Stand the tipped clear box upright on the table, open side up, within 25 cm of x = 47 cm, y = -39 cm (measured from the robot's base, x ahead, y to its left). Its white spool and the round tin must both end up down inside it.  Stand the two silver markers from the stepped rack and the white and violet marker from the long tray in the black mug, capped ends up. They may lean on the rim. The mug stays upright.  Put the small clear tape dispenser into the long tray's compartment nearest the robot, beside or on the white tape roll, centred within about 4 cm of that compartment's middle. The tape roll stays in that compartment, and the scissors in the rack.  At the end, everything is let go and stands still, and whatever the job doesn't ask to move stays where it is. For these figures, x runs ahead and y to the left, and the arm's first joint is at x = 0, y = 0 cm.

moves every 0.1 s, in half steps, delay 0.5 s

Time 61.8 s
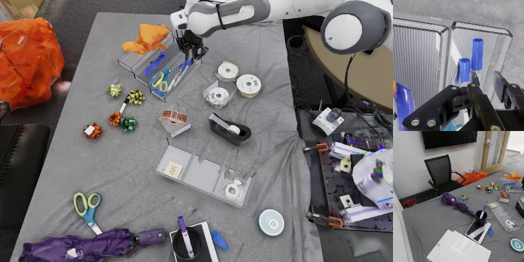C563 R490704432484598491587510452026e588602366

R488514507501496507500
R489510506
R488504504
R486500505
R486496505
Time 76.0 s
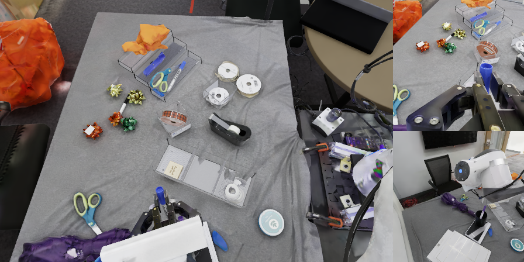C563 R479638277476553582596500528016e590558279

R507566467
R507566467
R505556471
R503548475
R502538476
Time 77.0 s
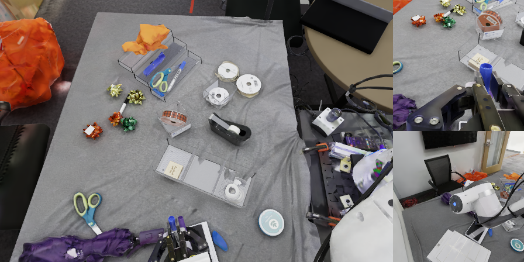C563 R483664267477552582596499528016e583568272

R502498493500500500516
R504500495500500500508
R504500495
R505500496
R509490483
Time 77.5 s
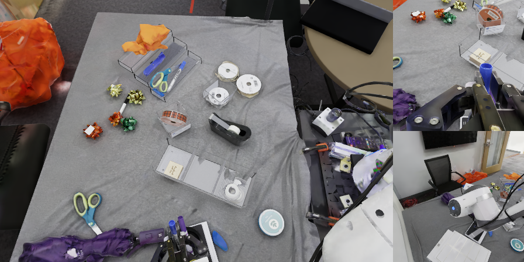C563 R483667266476552582596500528024e582571271

R512480470
R517462454
R521448446
R527436444499504498500
R532428447496506498500
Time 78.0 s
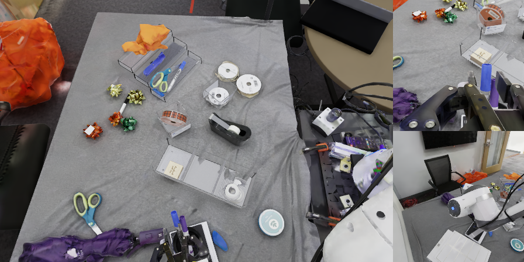C563 R483667264476553582596500528032e582571270

R545446467487514500540
R557466486480522500540
R570494509472530504540
R579514527468536507540
R588528538466538509534
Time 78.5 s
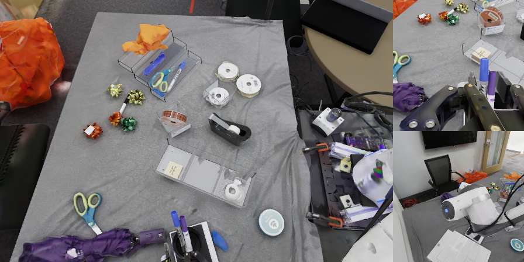C563 R485658254475552582596502528032e584570268

R590536541463538511524
R594536543463538511515
R599534542463538514505
R600532541463540514500
R605532540463540514500
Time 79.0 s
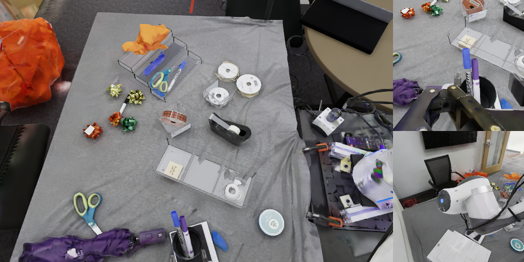C563 R495658252487563576599508510073e587566270

R607534544463540514500
R610536544463540514500
R611538545463540514500
R611538545463540514500
R591524539473528511500
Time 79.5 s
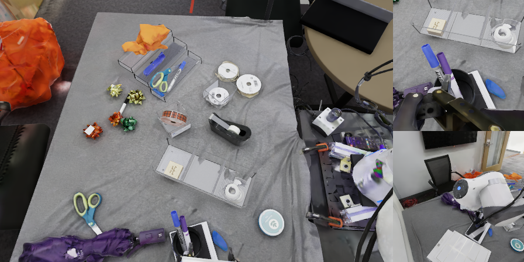C563 R508667256499578562597515483088e592557279

R589524537474528512500
R591528536471530512500
R582524530476526511500
R585528538476528511500
R589532540473532511500
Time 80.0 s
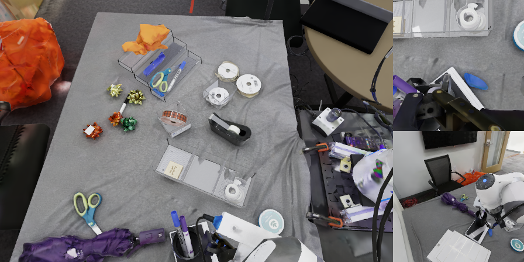C563 R522676261506590543589515457088e601548287

R579526537477528510500
R583530542476530511500
R586532542474532512500
R578526538476528511500
R580528542476530511500
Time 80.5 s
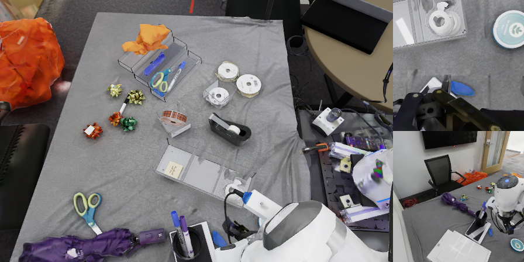C563 R533683264506596528580512442088e608544292

R577528541476530511500
R569524537480526510500
R558528536485518509500
R544526531488512507500
R534526527491510505500
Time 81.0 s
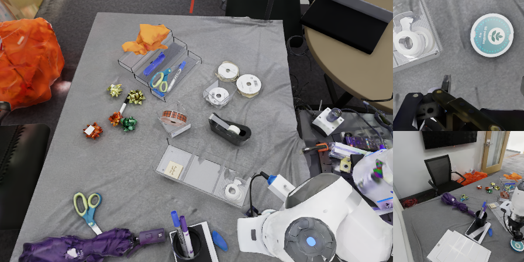C563 R545691268505599512569506428088e613541295

R527524525494508505500
R519524521495504504500
R515524519
R512524519
R509524518
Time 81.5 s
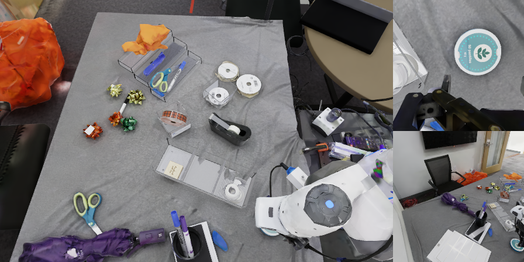C563 R554698271502600502559501419088e614540297

R509524518
R509522518
R508514517
R507508515
R505504514
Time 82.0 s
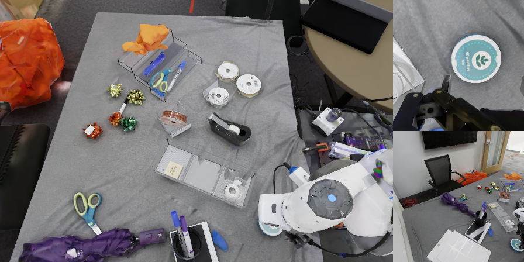C563 R555702271501600500558500418088e612542296

R504502512
R504500512
R506500511
R508500507
R508500504
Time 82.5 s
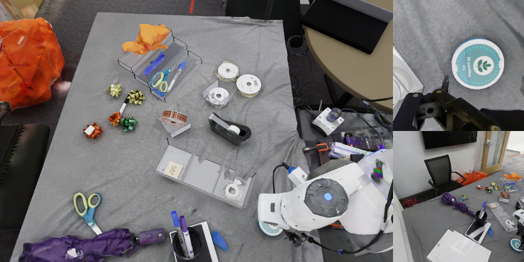C563 R556704272501600500558499419088e609543296

R506498501
R503498500
hold
hold
hold
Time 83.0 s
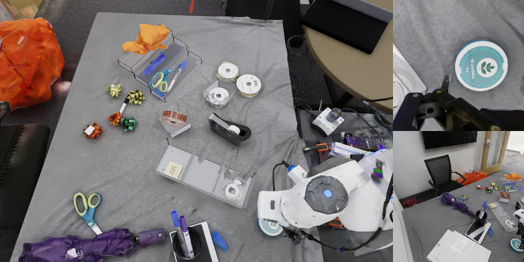C563 R556705273500600500558500418088e609543296

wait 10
R502514503
R504528505
R502540503
R502552499
R499562496
R498566494
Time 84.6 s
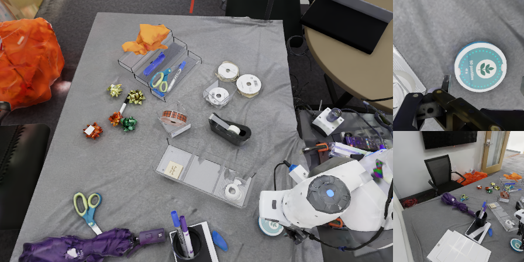C563 R556704274500600500558500418088e608543296

R492562493
R489558493
R487544493
R485534494
R485524494
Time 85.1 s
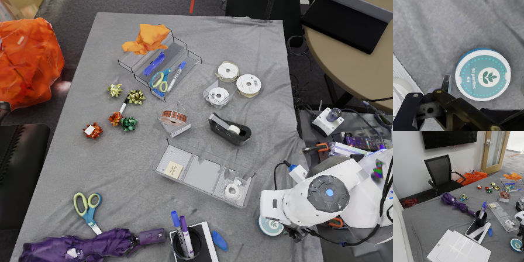C563 R558710275499600500558501418088e604545295

R486520495
R488518494
R491516495
R492516496500502500460
R495514496500502500460
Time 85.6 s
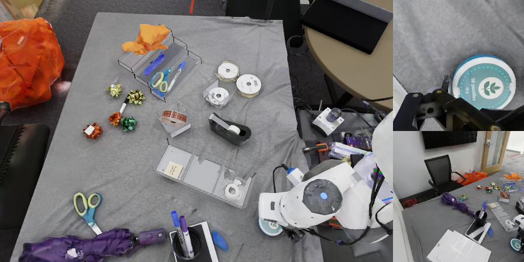C563 R558715275500600500558500418088e598549292

R496510498500500500460
R499506498499500498460
R499492498499500498460
R499478498499500498460
R499452498
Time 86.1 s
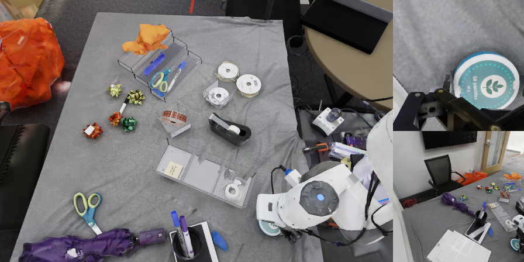C563 R557716274500600500557500418078e596550291

R500426500
R502388503
R505360509
R511346514
R519344518
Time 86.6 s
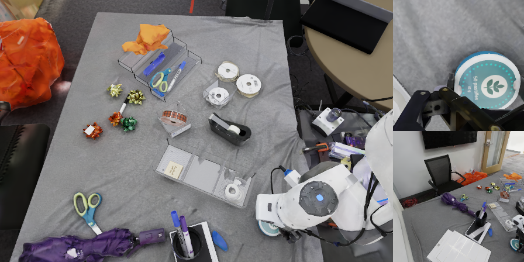C563 R556716274500600500557500418078e599548292

R526370520
R530396520
R532434518
R531464514
R529482511
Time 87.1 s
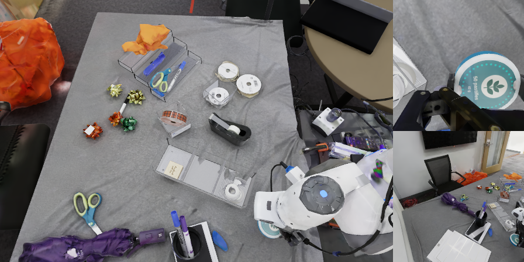C563 R553697272501600499556499417078e613541297

R526490508
R525490506
R522490506
R516488505
R511490507
